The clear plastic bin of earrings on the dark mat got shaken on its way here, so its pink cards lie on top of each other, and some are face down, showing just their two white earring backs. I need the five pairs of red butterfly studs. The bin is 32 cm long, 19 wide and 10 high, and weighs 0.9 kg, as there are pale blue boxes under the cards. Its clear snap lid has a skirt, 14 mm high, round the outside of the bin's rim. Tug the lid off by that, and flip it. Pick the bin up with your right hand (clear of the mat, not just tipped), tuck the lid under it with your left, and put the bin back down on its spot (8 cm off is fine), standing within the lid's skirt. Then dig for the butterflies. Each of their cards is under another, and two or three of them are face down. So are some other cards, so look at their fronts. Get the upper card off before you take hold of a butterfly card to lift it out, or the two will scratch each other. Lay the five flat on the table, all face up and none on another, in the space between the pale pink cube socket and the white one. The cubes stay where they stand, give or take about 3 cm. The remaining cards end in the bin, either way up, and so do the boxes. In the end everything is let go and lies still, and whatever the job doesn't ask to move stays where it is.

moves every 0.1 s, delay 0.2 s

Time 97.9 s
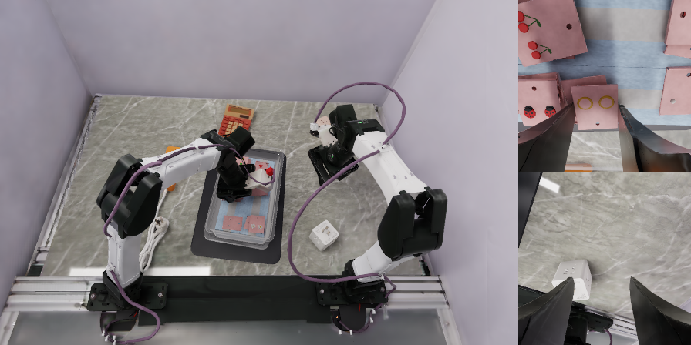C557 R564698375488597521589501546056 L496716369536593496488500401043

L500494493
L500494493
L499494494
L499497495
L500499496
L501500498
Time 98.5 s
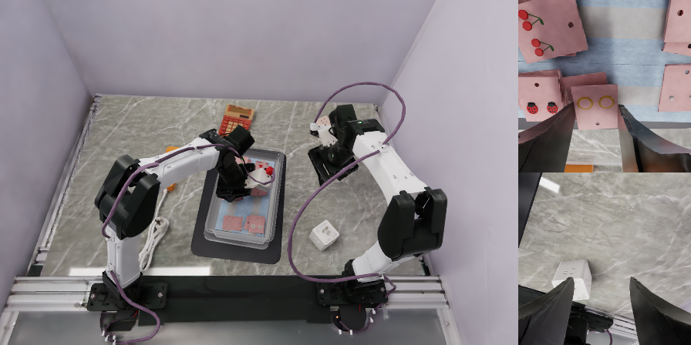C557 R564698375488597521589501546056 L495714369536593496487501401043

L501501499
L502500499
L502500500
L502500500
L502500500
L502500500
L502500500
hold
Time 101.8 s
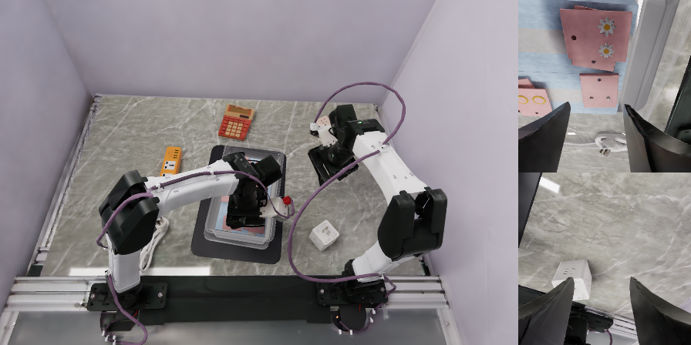C557 R564698375488597521589501546056 L499710347513599498491499400056

L500498502
L500498501
L500498500
L500498499
L500498499
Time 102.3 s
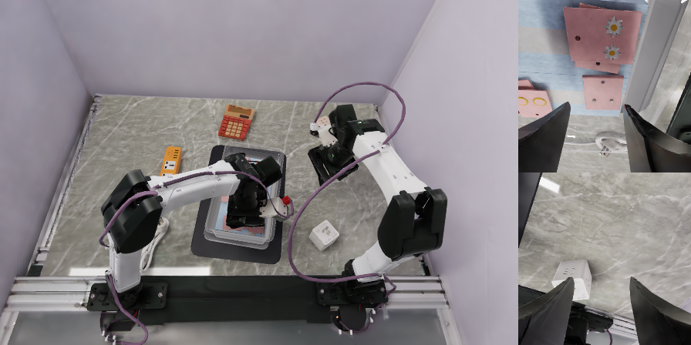C557 R564698375488597521589501546056 L498712348512599499492500400056

L500498499
L500498499
L500498499
L500498499
L501501498501499500500
L501504497
L502510497502498499500
L503514497503498499500
L503515499503499499500
L503513501504499498500
L504512502503500498500
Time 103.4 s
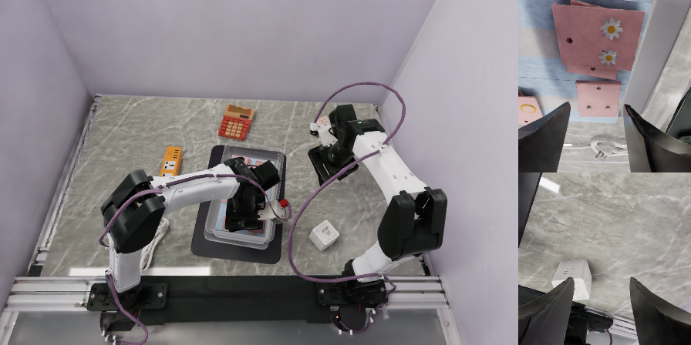C557 R564698375488597521589501546056 L497716347511599498495499400056

L502513502503501498500
L502513502
L502513501
L502513500501502501483
L502513500500502501483
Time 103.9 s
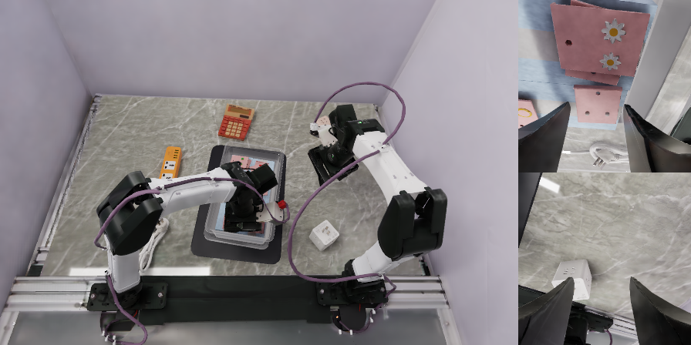C557 R564698375488597521589501546056 L497718347514599501496502400055

L504510501501502501487
L505507504502501501495
L506503505502501501495
L507500505502501501495
L507500505501501501505
L507500505
L507500505
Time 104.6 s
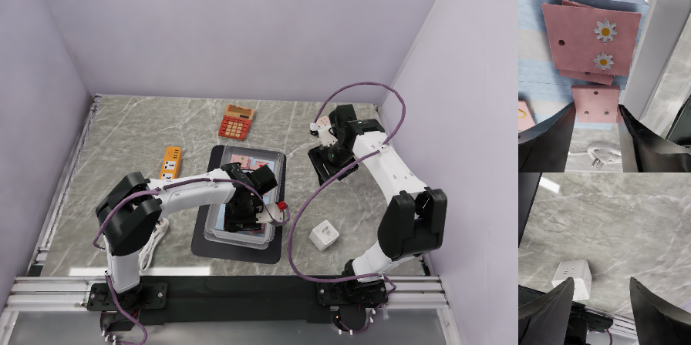C557 R564698375488597521589501546056 L497718346514599500496501400043

L507500505
L507500505
L507501505
L507501504
L506500504
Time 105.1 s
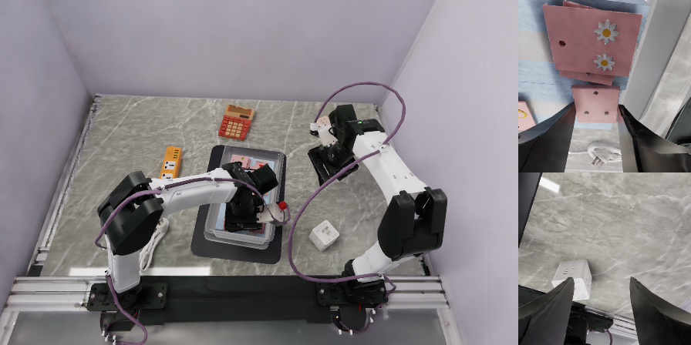C557 R564698375488597521589501546056 L497718346513599499496500400043

L504501503
L503501502
L503501501
L502501501
L502501501
L502501501
L502501501
L502501501
L502501501
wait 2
R499489503501500500522 L505489503501501498500
R498478506503500501522 L508477505502500496500
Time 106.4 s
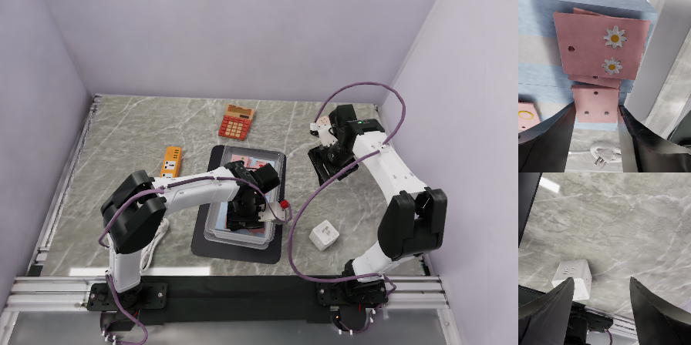C557 R564698375488597521589501546056 L498718347513599501496501400043

R488470511502506507516 L506463504502500496500
R480467515501512512500 L499451498
R460480521495523525500 L490444492497500501500
R445495526489532537500 L481440486495500504500
R434502531483538546500 L476434483493499505500
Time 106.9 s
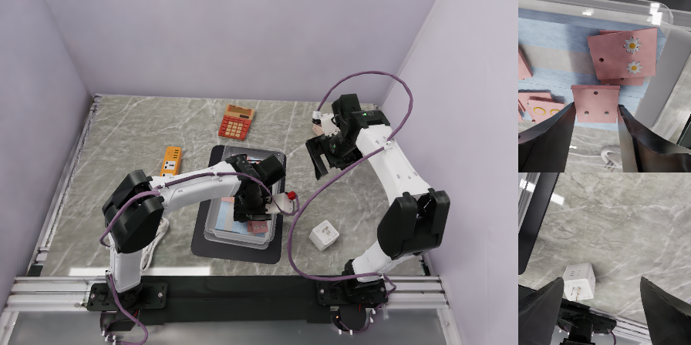C557 R561690379484595527591504541077 L505710352521598507496508400043

R427498539480541552500 L473429481492499506500
R427486543477540555500 L472433486491496498500
R428476545475538556500 L471443491488493492500
R435467543470533556500 L469467500483487482500
R442461540466529555500 L472476509480483472500
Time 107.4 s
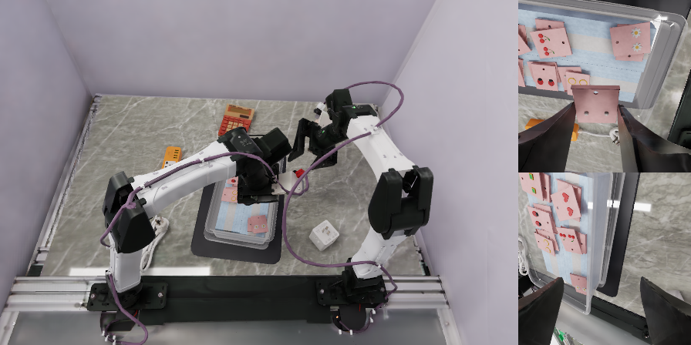C557 R541694389450584521585552492077 L507688355527596510497511401043

R453461532465522551500 L482476515481481461500
R460462524465517546500 L495476519482480454500
R465466512474510535500 L508474523483481449500
R467473501481505526500 L515472526484481446500
R469480493489501517500 L517468528485482444500
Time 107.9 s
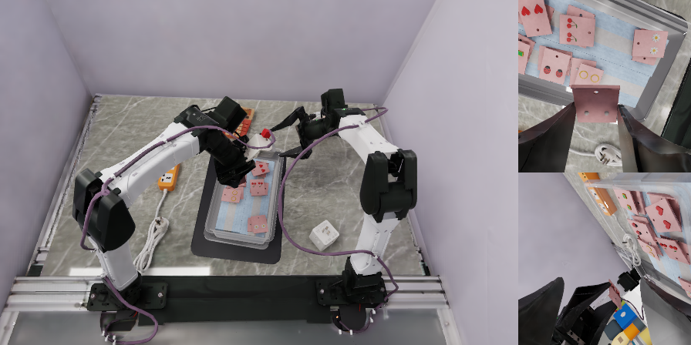C557 R524687401418555518537573442077 L498685367555583506523492403043

R466481488495498511500 L517462530487482443500
R472480489499497508500 L518466535486481444500
R479479490502498507500 L517470540486481445500
R488481492503498505500 L515467540488482446500
R493483493503498505500 L511468541488482447500
